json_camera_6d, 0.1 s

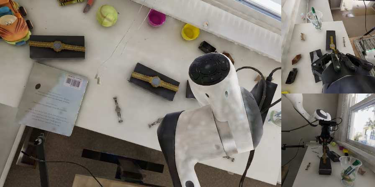R 254 74 669, 41 34 85, -41 90 -16, 15. Camera 709, 21 -7 -98
{"arm": {"position": [0.254, 0.074, 0.669], "rotation": [0.815, 0.280, -0.507, -0.408, 0.899, -0.160], "gripper": 0.015}}

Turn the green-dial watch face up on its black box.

{"arm": {"position": [0.243, 0.072, 0.628], "rotation": [0.892, 0.336, -0.301, -0.393, 0.907, -0.153], "gripper": 0.000}}
